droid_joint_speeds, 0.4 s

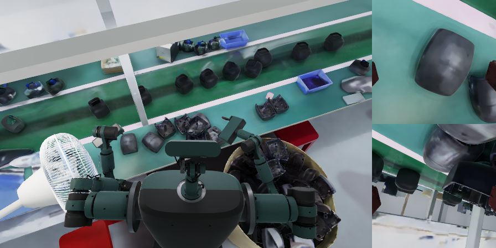R joints 136 -94 65 94 21 -63 -33, 507 -174 134, 60 56 -57, -77 58 -25, 86. L joints -124 -99 100 -130 14 124 -43, 404 425 144, 30 2 -95, 63 -76 19, 86. Camera -103 18 1305, 46 0 -89, 2 -100 0

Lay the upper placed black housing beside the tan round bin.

[0.64, -0.08, -0.30, -0.82, 0.45, 0.02, 0.83, 0.00, 0.00, 0.00, 0.00, 0.00, 0.00, 0.00, 0.00, 0.00]
